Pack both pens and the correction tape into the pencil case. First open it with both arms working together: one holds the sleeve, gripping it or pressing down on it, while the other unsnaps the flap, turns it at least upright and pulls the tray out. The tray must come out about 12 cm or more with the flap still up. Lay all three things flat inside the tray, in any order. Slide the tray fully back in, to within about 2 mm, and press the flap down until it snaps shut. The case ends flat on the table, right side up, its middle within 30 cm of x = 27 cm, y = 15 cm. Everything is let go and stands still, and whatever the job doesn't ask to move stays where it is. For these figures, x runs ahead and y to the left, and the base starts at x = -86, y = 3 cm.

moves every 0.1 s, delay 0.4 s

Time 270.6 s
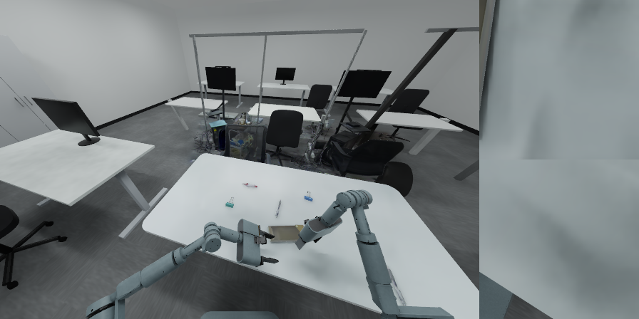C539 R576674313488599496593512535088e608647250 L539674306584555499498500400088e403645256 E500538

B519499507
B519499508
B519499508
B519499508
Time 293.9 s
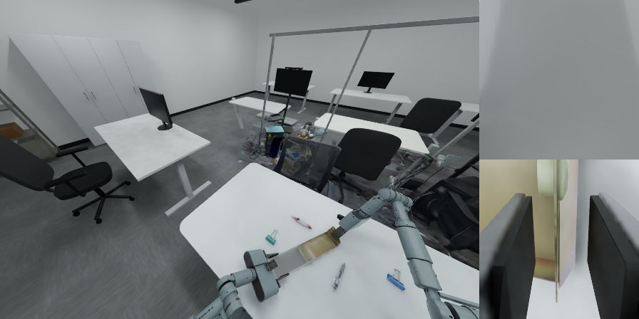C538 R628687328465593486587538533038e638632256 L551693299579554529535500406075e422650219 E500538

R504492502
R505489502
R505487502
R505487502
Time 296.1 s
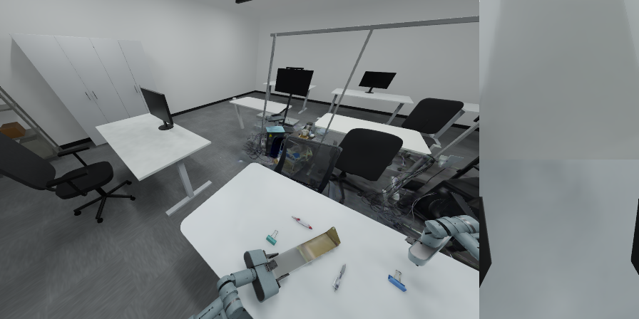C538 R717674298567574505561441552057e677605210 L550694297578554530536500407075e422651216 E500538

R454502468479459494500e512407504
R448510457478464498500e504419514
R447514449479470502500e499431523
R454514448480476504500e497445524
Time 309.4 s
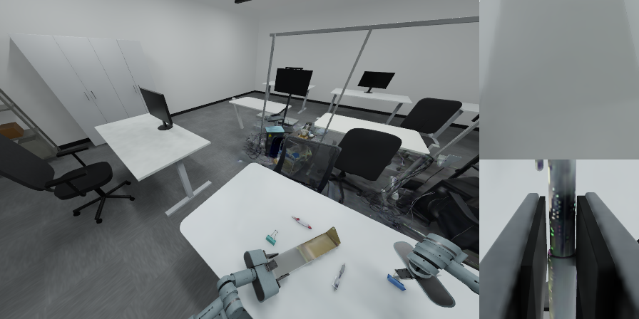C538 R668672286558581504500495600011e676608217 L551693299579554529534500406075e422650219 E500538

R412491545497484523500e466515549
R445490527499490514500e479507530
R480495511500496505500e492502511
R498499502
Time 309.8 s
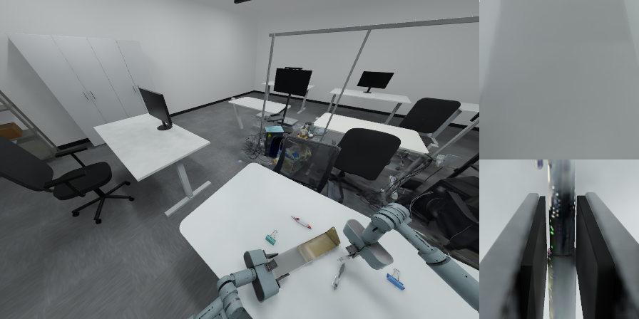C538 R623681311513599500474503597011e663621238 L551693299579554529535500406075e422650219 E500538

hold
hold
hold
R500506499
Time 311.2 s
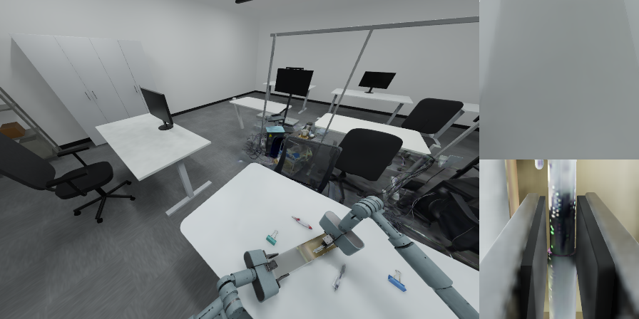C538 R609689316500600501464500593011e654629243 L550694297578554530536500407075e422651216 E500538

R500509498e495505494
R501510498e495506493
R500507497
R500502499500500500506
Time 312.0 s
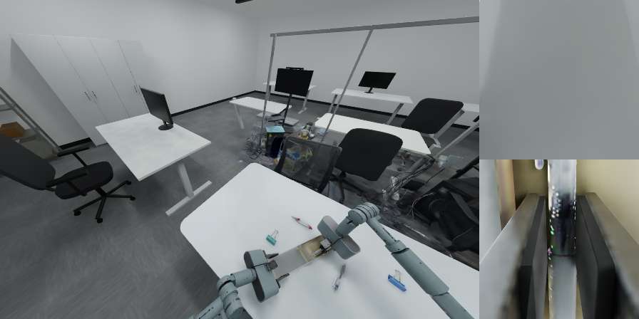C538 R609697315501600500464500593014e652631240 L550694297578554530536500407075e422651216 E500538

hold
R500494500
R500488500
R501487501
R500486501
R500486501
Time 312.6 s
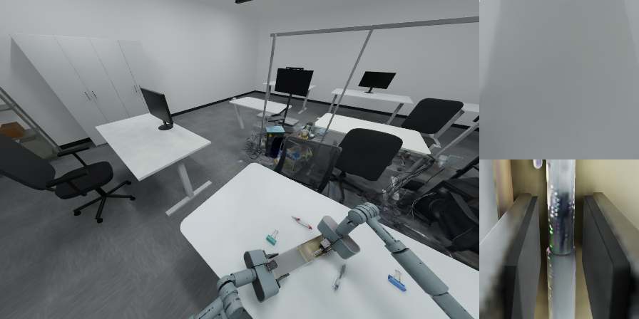C538 R609697314501600500464500593016e652631240 L550694297578554530535500406075e422651216 E500538

R500492501
R500492501500500500540
R500488500500500500540
R500492501501500500522
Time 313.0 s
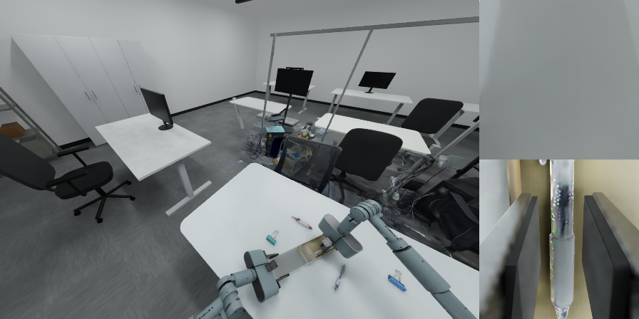C538 R609691314501600499463501593016e652630242 L550694297579554530535500406075e422651216 E500538

R501498500e497503498
Re496503499
hold
hold
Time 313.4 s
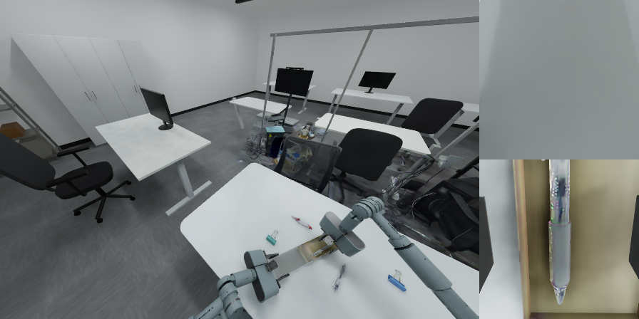C538 R609687315501600500463500593057e652630243 L550694297579554530535500406075e422651216 E500538

hold
hold
hold
R504503484500494500500e509498485
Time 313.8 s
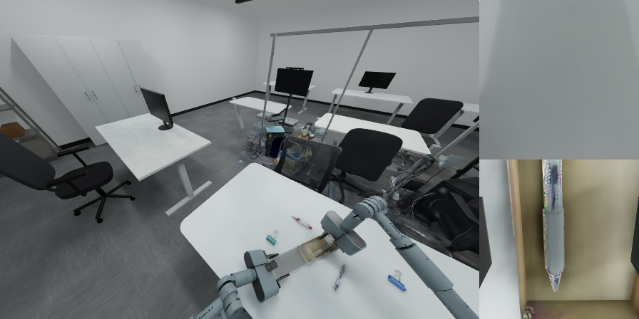C538 R609686315501600501464499593057e655629238 L550694297579554530535500406075e422651216 E500538

R512508447500480500500e529490452
R515509417500469499500e542479429
R511505427499475499500e534477442
R506502466498490500500e515488476
R503501493
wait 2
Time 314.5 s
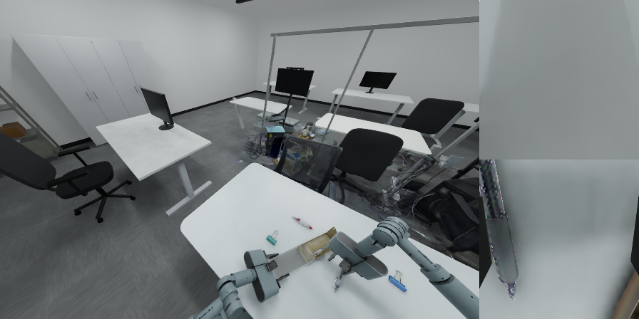C538 R613689287500600500433500574057e663625223 L551694297579554529535500406075e422651216 E500538

hold
R503504503500500499471
R505509506500500500471
R506510506500500500488
R507510505
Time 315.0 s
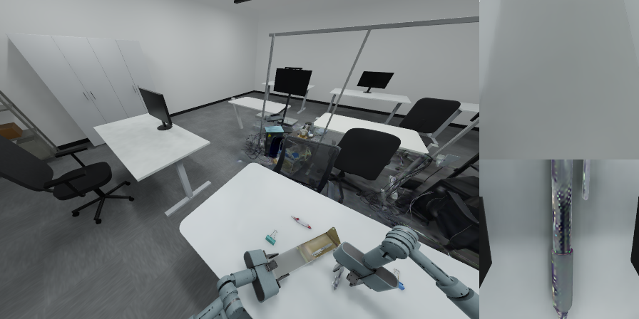C538 R614688287500600500432500574057e666621219 L551693299579554529534500406075e422650219 E500538

R506511506
R503506503
R500507501
R500512500
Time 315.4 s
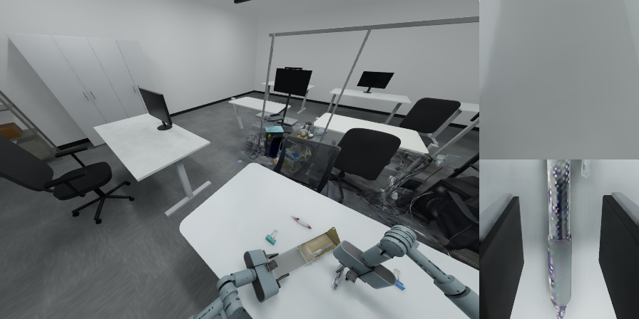C538 R617691290501600500433500574030e666622219 L551693299579554529534500406075e422650219 E500538

R500510499
R500505499500500500479
R500501500500500500479
R500500500500500500495
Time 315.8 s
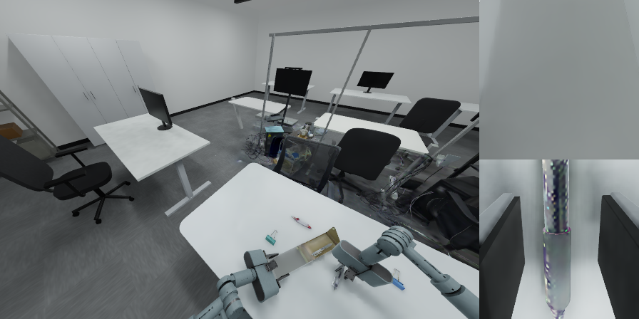C538 R617695292501600501433500574029e666622219 L551693299579554529534500406075e422650219 E500538

hold
hold
hold
R500494500
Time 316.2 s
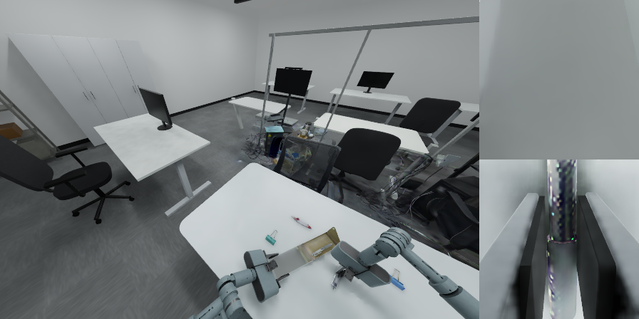C538 R617696292500600501433500574011e665622218 L551693299579554529534500406075e422650219 E500538

R500488500
R500487501
R500486501
R500486501
R500486501
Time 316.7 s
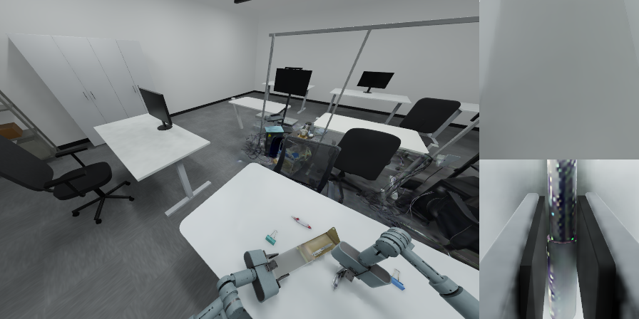C538 R617695291501600500432501574011e666622219 L551693299579554529534500406075e422650219 E500538

R500486501
R500490501
R500496501
hold
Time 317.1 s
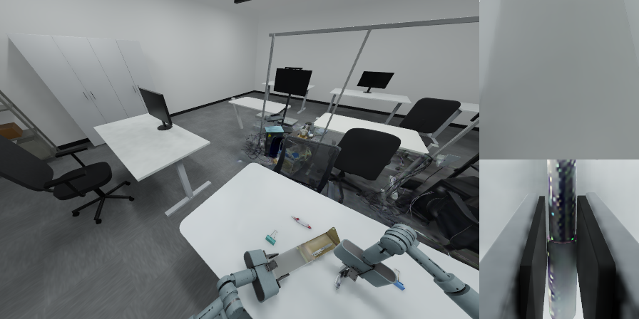C538 R617689291501600500432500574011e667621220 L551693299579554529534500406075e422650219 E500538

hold
hold
R496498521500508500500e488510517
R485488564501523500500e461527556
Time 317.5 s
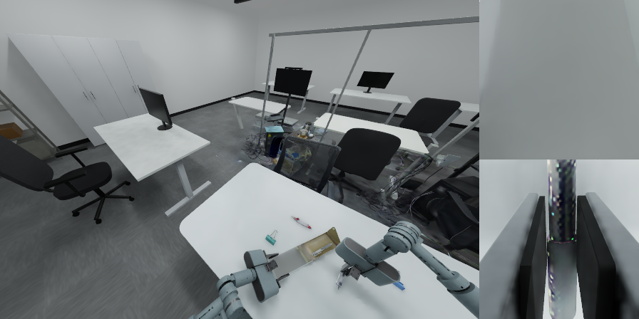C538 R618687291501600500432500574011e663623226 L551693299579554529534500406075e422650219 E500538

R469474590501531501500e440530585
R466472571501523502500e448516573
R481486531501508501500e476504533
R494496507
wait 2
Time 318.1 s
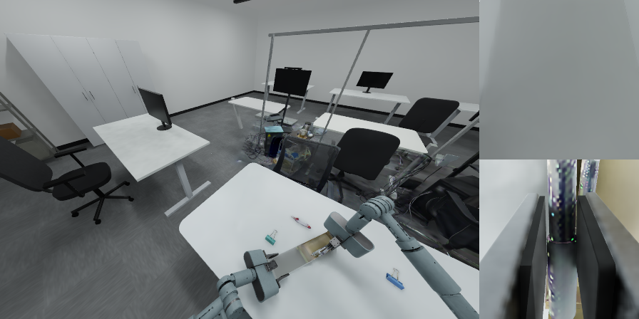C538 R608677321501600501463499593011e651629244 L550693299579554529535500406075e422650219 E500538

hold
hold
R500506500
R500512501
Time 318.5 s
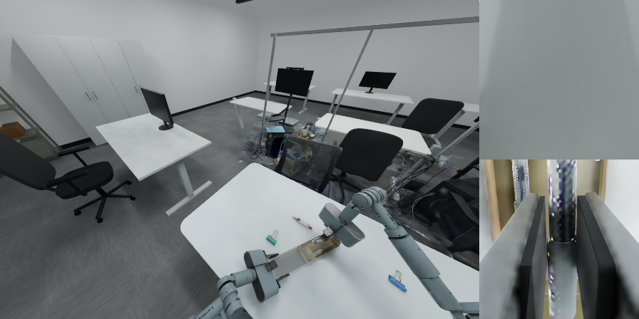C538 R607678320500600501464499593011e647631249 L550694297578554530535500406075e422651216 E500538

R500514501
R500514500
R500509499
R500509500e493506496
R500512501e491507496
R498514500
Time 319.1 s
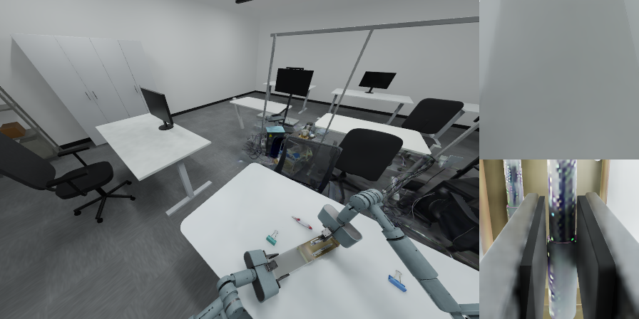C538 R607683321501600501464499593011e646632248 L550694297578554530535500406075e422651216 E500538

R499514501
R500509500
R500509499
R500512500
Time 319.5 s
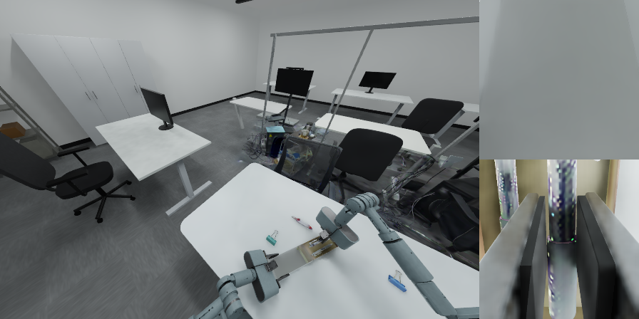C538 R606688321501600501464499593011e644634246 L550694297578554530535500406075e422651216 E500538

R500510499
R501508498
R501509498
R503505493
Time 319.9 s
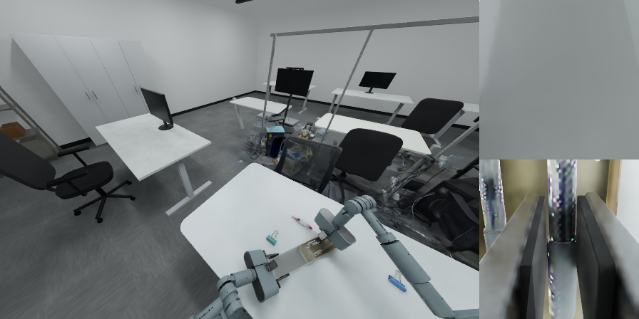C538 R606693322501600501464499593011e643635245 L550694297578554530535500406075e422651216 E500538

R504501488
R505501487
R502501498
R498501509
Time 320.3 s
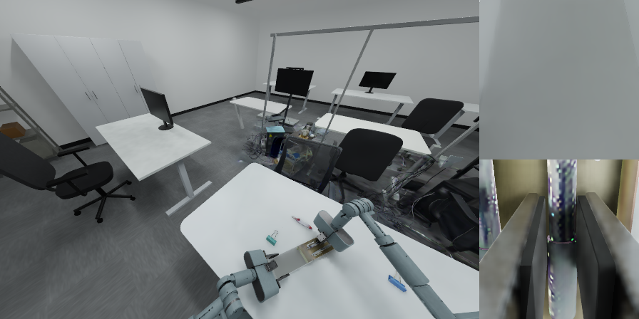C538 R607697320501600501464500593011e643636243 L550694297578554530535500407075e422651216 E500538

R495501512
R495500510
R498500505500500500506
R500500501500500500506
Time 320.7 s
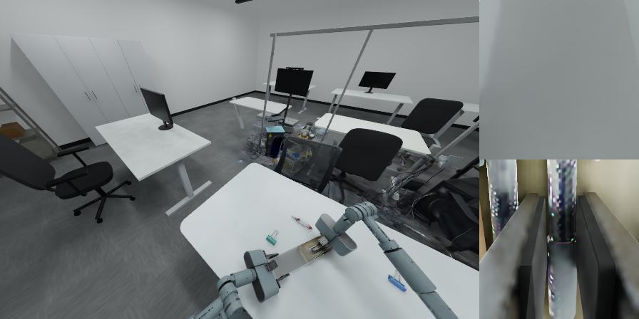C538 R608697319501600500464500593011e644636241 L550694297578554530536500407075e422651216 E500538

hold
hold
hold
hold
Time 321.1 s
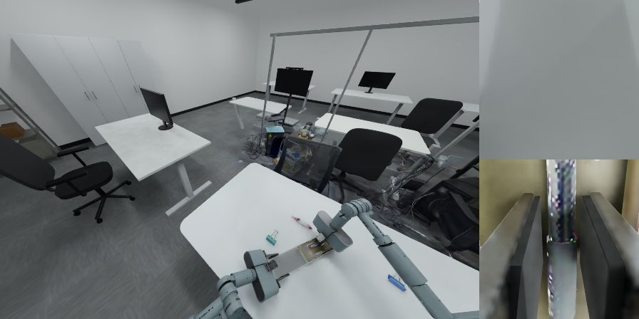C538 R606697321501600500464500593016e642636244 L550694297578554530536500407075e422651216 E500538

R500494499
R501488498
R501490499
R503496495500500500484
R505499489500500500484
R505500488
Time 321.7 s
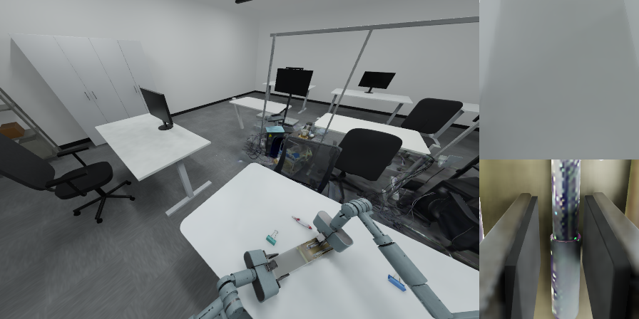C538 R606695321501600500463501593016e643636244 L550694297578554530536500407075e422651216 E500538

R503506493e499503491
R501511498
R499511499
R499505500
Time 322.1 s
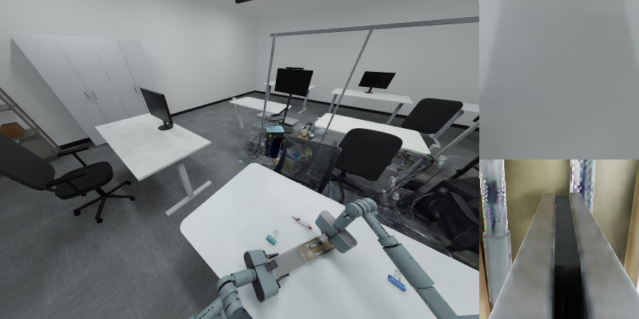C538 R608694318501600500463500593000e644635242 L550694297578554530536500407075e422651216 E500538

R499501502
R500500502500500500520
R500500501500500500520
R500500500500500500508
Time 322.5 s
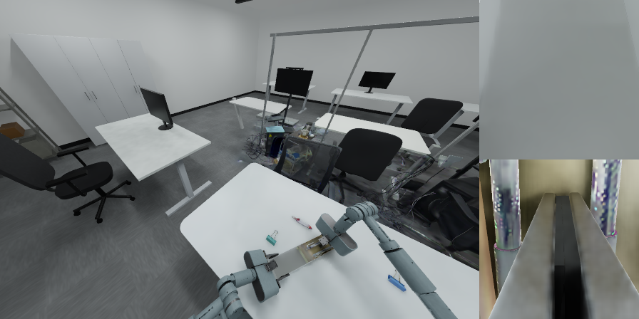C538 R608696318501600501464500593000e644636240 L550694297578554530536500407075e422651216 E500538

hold
hold
hold
R500495500500500500493
